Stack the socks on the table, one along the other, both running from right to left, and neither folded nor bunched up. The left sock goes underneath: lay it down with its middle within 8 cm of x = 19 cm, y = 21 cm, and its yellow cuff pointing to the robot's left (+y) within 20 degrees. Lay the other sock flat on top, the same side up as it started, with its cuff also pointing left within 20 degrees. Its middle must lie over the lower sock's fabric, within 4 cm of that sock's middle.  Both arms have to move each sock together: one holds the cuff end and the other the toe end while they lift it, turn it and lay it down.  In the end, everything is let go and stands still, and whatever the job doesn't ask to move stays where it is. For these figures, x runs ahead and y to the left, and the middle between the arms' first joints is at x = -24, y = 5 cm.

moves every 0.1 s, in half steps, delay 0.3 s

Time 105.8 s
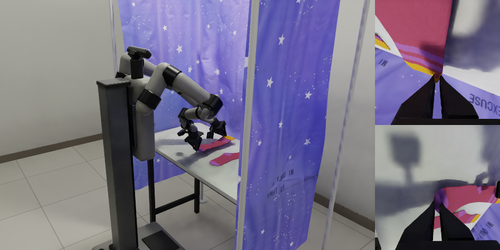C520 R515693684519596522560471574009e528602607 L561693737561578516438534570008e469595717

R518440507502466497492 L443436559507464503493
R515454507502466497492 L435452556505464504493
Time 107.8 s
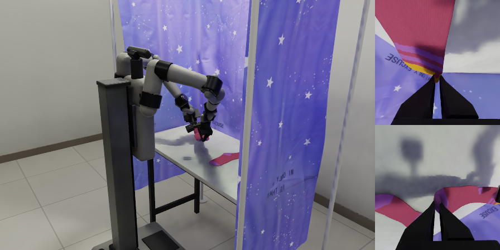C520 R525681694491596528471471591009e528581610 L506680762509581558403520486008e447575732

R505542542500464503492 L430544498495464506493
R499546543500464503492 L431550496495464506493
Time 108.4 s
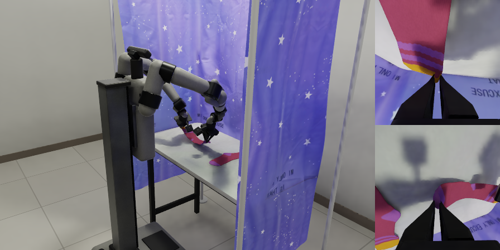C520 R529690706483596523442471576008e529592626 L488690761485583554412514454008e445583735

R484526513499492504492 L476532498498492503493
R492530504 L496532502
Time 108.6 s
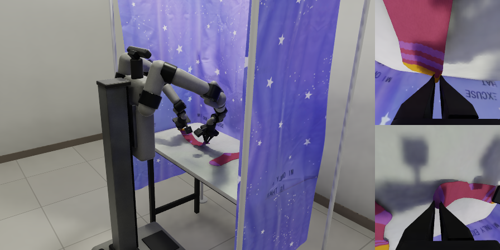C520 R531693709482596522435472571008e527596631 L485692762480582553417515446008e445586735

R500522497500500500514 L502518504501498498515
R498504496500500500514 L501506496500500500515
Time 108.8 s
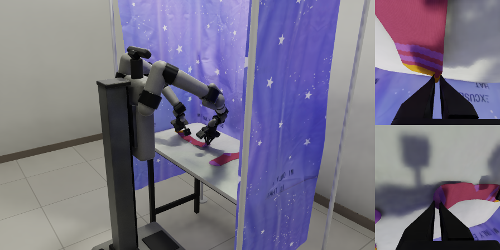C520 R529696711480596521433471568008e526599635 L481695761477582552419513443008e444589736

R502482501502500501520 L505486497500500500520
R506472499500500500511 L504474498500500500510
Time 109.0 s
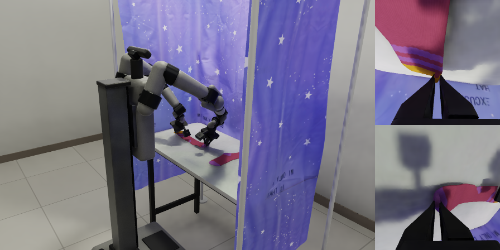C520 R529699710480596521433471569009e526600636 L480698763476582552419513442010e444590736

R513446493501500498518 L506446492500500500517
R521426483500500497513 L507426485500498500514
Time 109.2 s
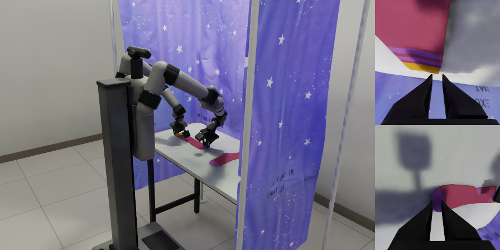C520 R528699711479595521433470568024e526600636 L481698762476582552419513442025e445590736

R534410471500502497507 L512410479500498500508
R542404464 L520406472
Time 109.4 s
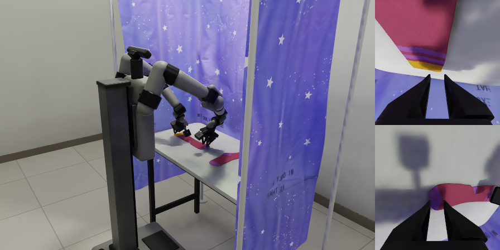C520 R527694711478595522433469567034e527598635 L483694761478583552419514443035e444587736

R532440472 L513440480
R518478487e503490484 L502478494
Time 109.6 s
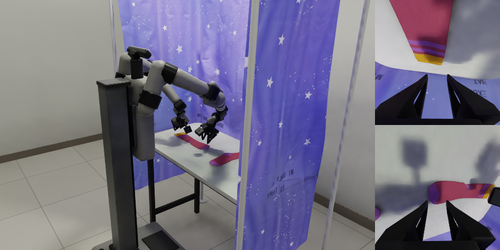C520 R529686709478595522433469567041e528592631 L484685759478583552419514443042e444581735

R502498494e503506493 L491500495
R497500498 L490502497
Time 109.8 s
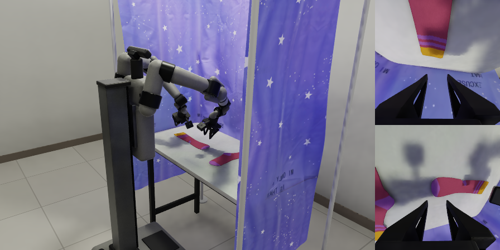C520 R533678706480595522433470568041e528588628 L487677758479582553419516444042e444576734

R502498497 L490504497
R503496500 L490504497
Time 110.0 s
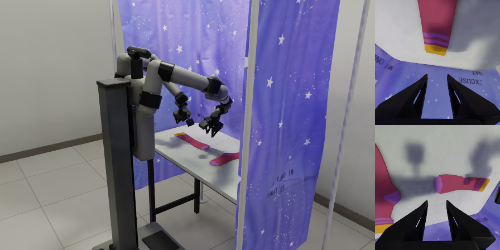C520 R533679706480595522433470568041e528587627 L487677758479582553419516444042e444575734

R503496500 L493502497
R504498498 L494502498
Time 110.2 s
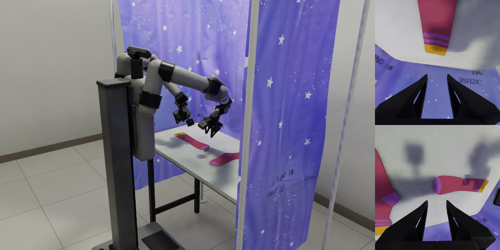C520 R532679706479595522433470568041e528587627 L487677758479582552419515443042e444575734

hold
hold
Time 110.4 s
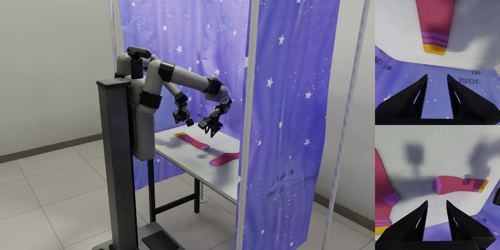C520 R532678706479595522433470568041e528587627 L486677758478582552419515443042e444575734

hold
hold
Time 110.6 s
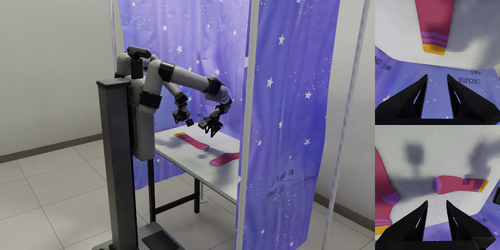C520 R533678705480595522433470568041e528587627 L486677758478582552419515443042e444575734

hold
hold
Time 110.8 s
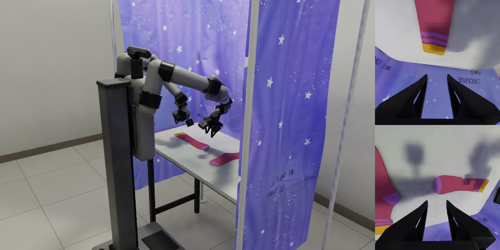C520 R533678706479595522433470568041e529587627 L486677757478582552419514443042e444575734

hold
R500504487500508500500 L525496492492504494500
R502510476501518498500 L549494483486508486500
R505514465500526497500 L570490479482514481500
R508512461498528496500 L575488480482516481500
R508502471501524496500 L561488488486514486500
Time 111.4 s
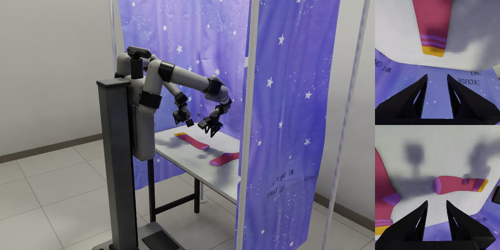C520 R532679704481595523436470571041e529587624 L489678755481586548418514444042e443575734

R507502472501522496500 L567486490488516486500
R507504469501524496500 L572488491488518486500
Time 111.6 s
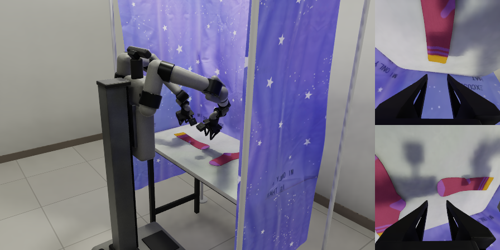C520 R532681700484596524443471577041e529585619 L496678752489590542416514447042e442574734

R507506469501524496500 L572488493490518487500
R508506468500524497500 L570490489492518488500
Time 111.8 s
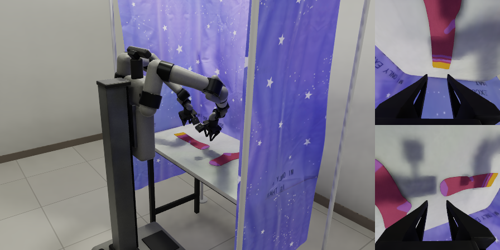C520 R532681697487596526448471581041e529584615 L501678749495593537414514452042e442574734

R509504469500524497500 L575492486492522488500
R507504469501522496500 L577494480490522490500
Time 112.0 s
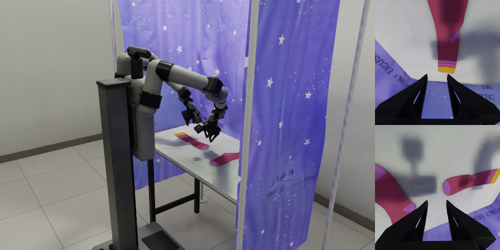C520 R532682694490596527455471584041e528583612 L508677748501594533412517456042e443574734

R507504469501522496500 L573498482492522491500
R505504468500524497500 L575498480495524491500
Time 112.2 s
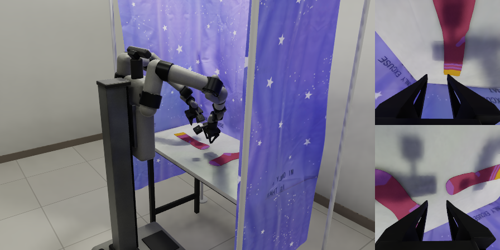C520 R533682691493596528461472588041e528582609 L515676746507595529409519462042e444574734

R507504469500524497500 L573498479495524491500
R507504469501524496500 L574500478496524492500
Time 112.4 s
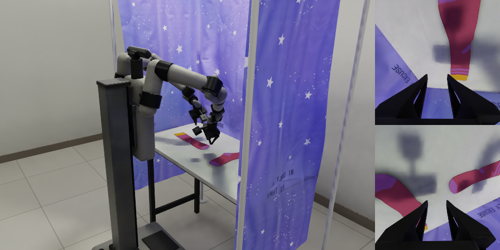C520 R533683688496596529467472590041e527581606 L522676744512596526407520468042e446576733

R507504469501524496500 L574502478498524493500
R505504468501524498500 L572502473498526493500
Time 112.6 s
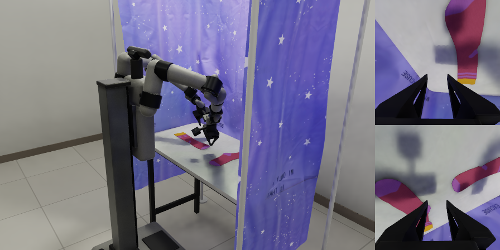C520 R533683686499596529474472592041e527580603 L529676742517596522405522476042e449577733

R507504469501524498500 L572504471499526492500
R507508469500524497500 L572506471502526491500
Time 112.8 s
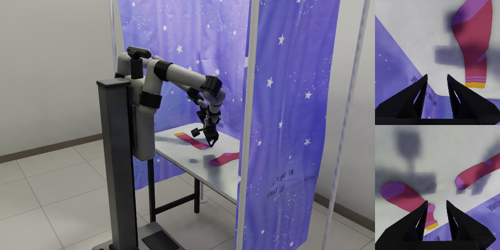C520 R533684683503596529481472594041e526580600 L536677740521596520404524484042e452579731

R504508470500524497500 L569508471501524493500
R502508468500524497500 L570508467502526491500
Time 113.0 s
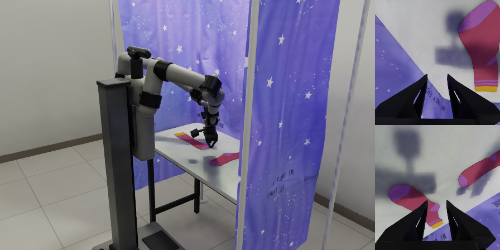C520 R534684679506596528489472595041e525579598 L543677737525595517404526493042e455582730

R502510468501524498500 L570508464505526491500
R501512470501524498500 L566510463505524491500
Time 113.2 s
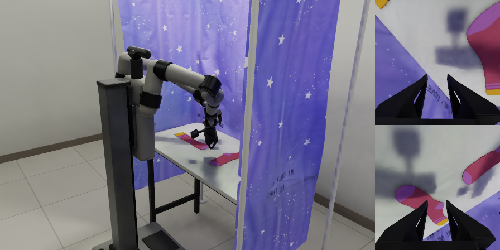C520 R534684677510596528496473596041e524579596 L549678734528595515404528501042e459584728

R501514467500524497500 L566510456505524491500
R499516466500524497500 L566512456507524491500
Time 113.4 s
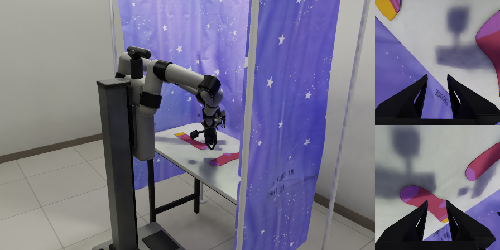C520 R535685674513595527503472596041e524578594 L555680732531594514405529510042e463587725

R501516467501524498500 L562514455507524491500
R501518467500524500500 L558516449509524489500
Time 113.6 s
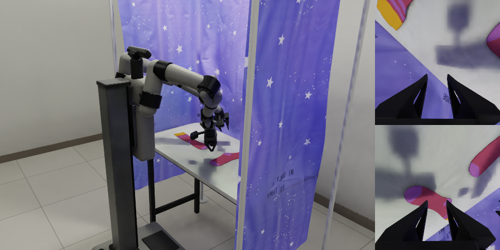C520 R535686671516595526511472595041e523579593 L561681728534593513407531519042e467590721

R499518466498524499500 L555518447510522488500
R498518468498522499500 L551520446509520489500
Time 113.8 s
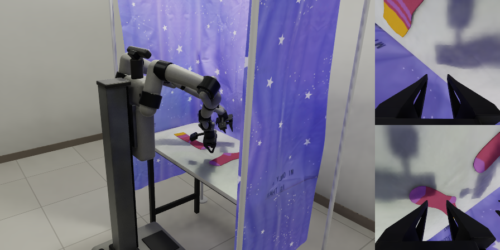C520 R535687668519595525518471594041e523579592 L567683724537592513410533527042e470593717

R497522469498522499500 L547522441512520489500
R499522469500524497500 L543524440513520487500
